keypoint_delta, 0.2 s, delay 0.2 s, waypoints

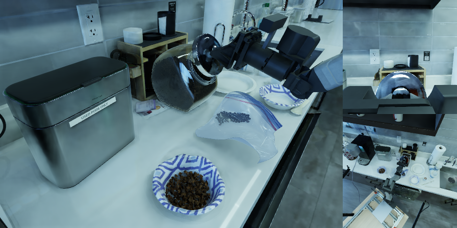R 135 191 621, -72 -24 65, 67 0 74, 37. Camera 395, 0 54 84, 100 0 0

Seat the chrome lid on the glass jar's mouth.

R495520505523516530473516475
